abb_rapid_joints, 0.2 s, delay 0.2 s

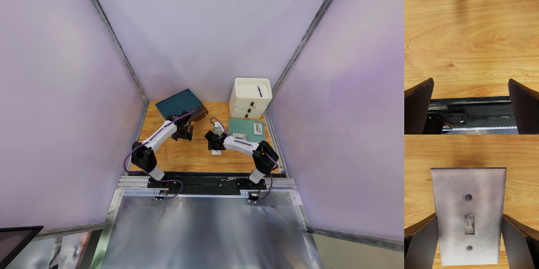R joints 50 96 64 -40 23 45, 251 -71 64, 48 -3 -88, 2 -100 4, 69. L joints -28 92 80 -65 -6 -23, 272 168 145, 24 -2 -97, -7 -100 0, 85. Camera -158 25 954, 50 1 -86, 2 -100 0
T_ROB_R: MoveAbsJ [50.2,96.4,64.2,-39.5,22.6,45.0], vmax, fine, tool0;
T_ROB_R: g_MoveTo 69.3;
T_ROB_L: MoveAbsJ [-27.6,91.6,79.9,-64.9,-5.7,-22.6], vmax, fine, tool0;
T_ROB_L: g_MoveTo 85.2;

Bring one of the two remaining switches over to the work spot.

T_ROB_R: MoveAbsJ [51.1,102.7,66.8,-30.4,16.9,33.4], vmax, fine, tool0;
T_ROB_R: g_MoveTo 56.0;
T_ROB_L: g_MoveTo 85.4;
